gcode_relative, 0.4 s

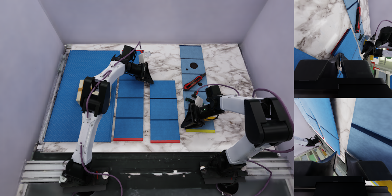R 210 -168 23, 2 73 -68, -2 -68 -73, 25. L 474 -16 39, 1 -86 -51, -50 -44 74, 0. Camera -94 40 851, 49 -3 -87, -6 -100 0

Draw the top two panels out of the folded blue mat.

T1 G91 G1 X0.2 Y0.7 Z-0.3 A0.0 B0.0 C0.0 S26.3
